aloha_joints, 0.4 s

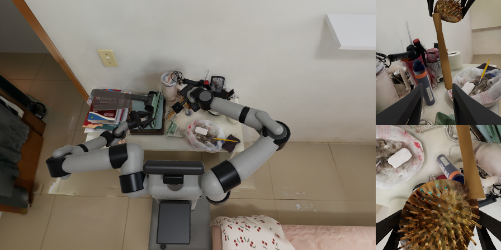R joints -91 52 -74 -122 -6 23 -69, 429 -47 345, 33 4 -94, 71 65 27, 79. L joints -21 91 -52 -122 47 -47 -28, 374 153 278, 43 -90 0, -88 -42 -20, 33. Camera -176 -39 1235, 47 1 -88, 4 -100 1
[-0.359, 1.592, -0.900, -2.138, 0.824, -0.812, -0.491, 0.37, -1.584, 0.909, -1.300, -2.127, -0.110, 0.410, -1.200, 0.88]

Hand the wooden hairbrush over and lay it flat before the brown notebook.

[-0.359, 1.592, -0.900, -2.138, 0.824, -0.812, -0.491, 0.38, -1.589, 0.754, -1.295, -2.178, 0.031, 0.788, -1.201, 0.43]
